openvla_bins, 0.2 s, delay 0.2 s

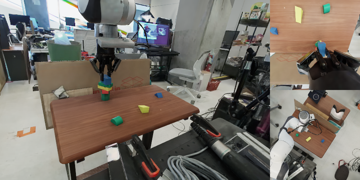R -132 -54 628, -9 91 40, -82 16 -55, 29. Camera 319, 9 -91 -40

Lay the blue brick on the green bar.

128 128 128 128 128 128 171
